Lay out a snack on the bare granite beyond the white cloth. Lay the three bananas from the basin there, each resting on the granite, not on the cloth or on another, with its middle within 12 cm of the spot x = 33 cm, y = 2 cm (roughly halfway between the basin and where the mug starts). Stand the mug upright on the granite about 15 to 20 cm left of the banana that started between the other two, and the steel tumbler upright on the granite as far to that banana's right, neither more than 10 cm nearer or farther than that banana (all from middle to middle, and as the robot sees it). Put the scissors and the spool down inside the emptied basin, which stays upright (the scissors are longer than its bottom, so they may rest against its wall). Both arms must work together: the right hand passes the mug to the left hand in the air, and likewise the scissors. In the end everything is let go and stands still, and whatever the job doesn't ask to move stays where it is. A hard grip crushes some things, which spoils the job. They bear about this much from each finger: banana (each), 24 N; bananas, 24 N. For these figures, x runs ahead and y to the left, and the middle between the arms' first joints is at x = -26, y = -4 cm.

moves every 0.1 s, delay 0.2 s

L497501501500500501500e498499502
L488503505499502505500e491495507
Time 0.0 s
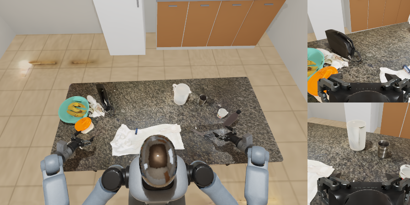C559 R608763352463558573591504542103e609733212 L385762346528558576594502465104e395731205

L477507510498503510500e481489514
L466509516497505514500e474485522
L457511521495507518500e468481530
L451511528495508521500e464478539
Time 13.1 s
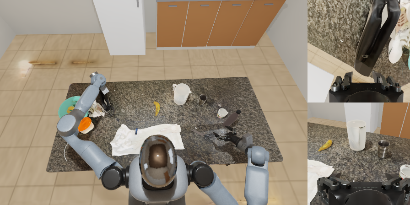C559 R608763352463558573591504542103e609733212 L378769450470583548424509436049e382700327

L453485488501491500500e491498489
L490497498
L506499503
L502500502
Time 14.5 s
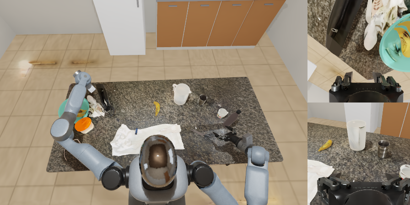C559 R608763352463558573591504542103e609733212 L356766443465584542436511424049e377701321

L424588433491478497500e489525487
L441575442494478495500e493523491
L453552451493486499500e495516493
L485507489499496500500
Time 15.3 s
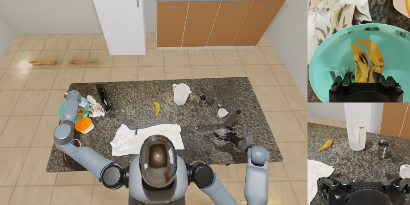C559 R608763352463558573591504542103e609733212 L327807415463591518466504406049e374711317

hold
L497503502
L495507503500501500500
L495511503
L494512502500502501500
L494512501
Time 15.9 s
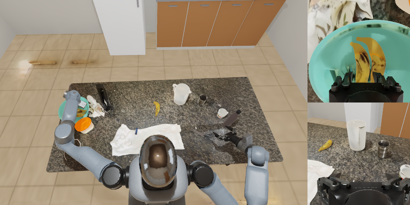C559 R608763352463558573591504542103e609733212 L326808416464591519466505406049e375712318

L494513499
L495513501
L495512501
L495512500
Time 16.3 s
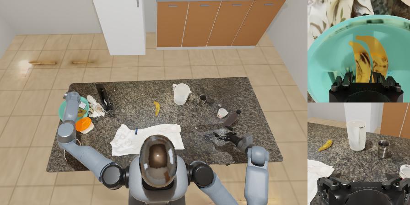C559 R608763352463558573591504542103e609733212 L324812417464591520464506407049e376714320

L495513500
L497509499499500500494
L498505497499500500494
L499504497499500500488
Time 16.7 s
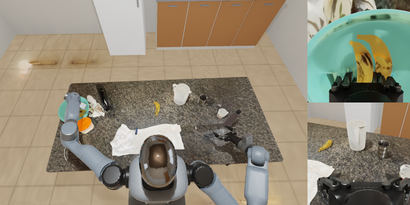C559 R608763352463558573591504542103e609733212 L323816418464591520464506407048e378717323

L500503497499500500488e502495503
L500497498499500500488e501492502
L500490499499501501488
L500486501500500500488
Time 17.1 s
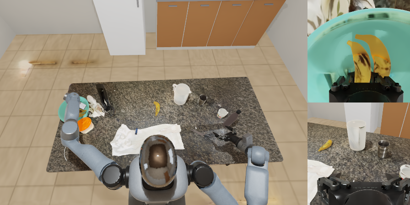C559 R608763352463558573591504542103e609733212 L322816417464591519465506407036e379716323

L499485500500500500488
L498491499500500500488
L499496499500500500494
L499499499500500500494
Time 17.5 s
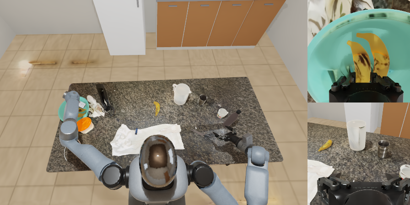C559 R608763352463558573591504542103e609733212 L323812418464591519464505407032e378714323

L498499499500499500494
L498499499500499500504
L498499499
hold
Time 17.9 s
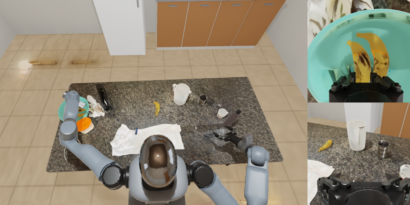C559 R608763352463558573591504542103e609733212 L323811417464591519464505407032e378713323

hold
hold
hold
L502487503e497494497
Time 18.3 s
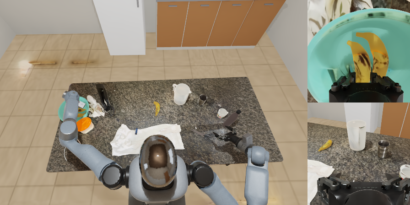C559 R608763352463558573591504542103e609733212 L323811417464591519464505407032e378712322

L506452507502500498500e493481490
L510409511505501497500e487466480
L511380508507501497500e484460472
L512375501508503498500e485464469
L510391495508504499500e487472471
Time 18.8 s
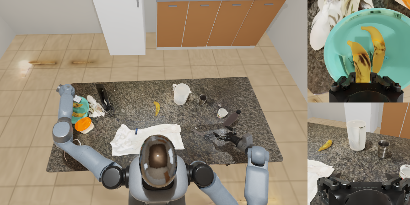C559 R608763352463558573591504542103e609733212 L324786419466592521465508407032e375704317

L505430492505503501500e492484480
L503473497e497494492
L503496500
hold
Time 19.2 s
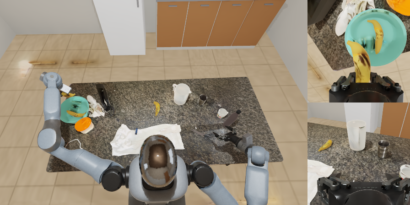C559 R608763352463558573591504542103e609733212 L327749417467590530462516409032e371694308

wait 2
L515503510500504501500e503499506
L555514535499513505500e512499520
L614533562497526510500e525499541
L591528544497520507500e520500531
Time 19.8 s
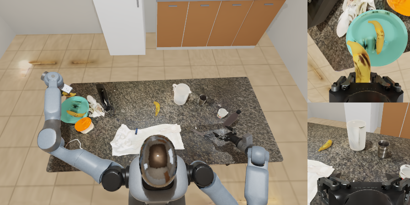C559 R608763352463558573591504542103e609733212 L331749420466589531458515411032e372694309

L619544537496525506500e526504535
L670573531496536507500e539510547
L647561519495531505500e533508538
L651567489495532502500e535512534
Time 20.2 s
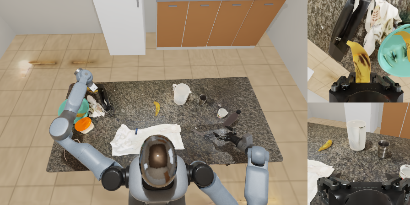C559 R608763352463558573591504542103e609733212 L376764442469586540429506430032e381694323

L671583465496537500500e543520537
L646570460493531499500e538516531
L618556443494526498500e532516522
L604550441496524496500e531517518
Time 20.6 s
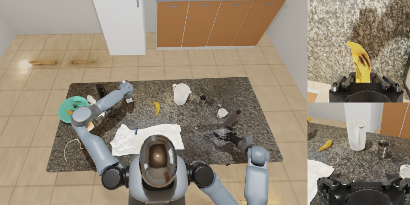C559 R608763352463558573591504542103e609733212 L455798437493590544402501481032e399701342

L587542444494520497500e526513515
L537519469497509499500e512507506
L509505494e502503501
L508504494
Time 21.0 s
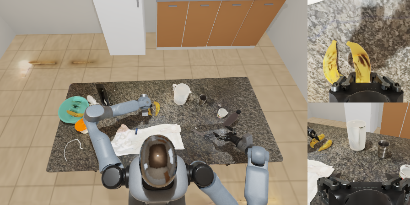C559 R608763352463558573591504542103e609733212 L483810422505591541400505502032e409705349

L502501498
hold
hold
L501506500
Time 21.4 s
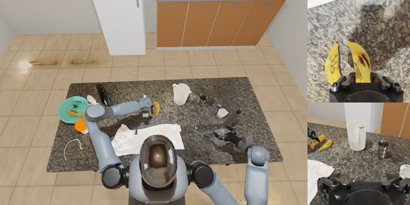C559 R608763352463558573591504542103e609733212 L485812421506591540400505504032e409706349

L500512500
L500516500
L500516500
L500509499500500500518
L500503499500500500518
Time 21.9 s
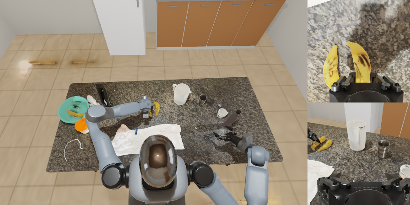C559 R608763352463558573591504542103e609733212 L485816421506591541400505504032e410708349

L500501499500500500513
hold
hold
hold
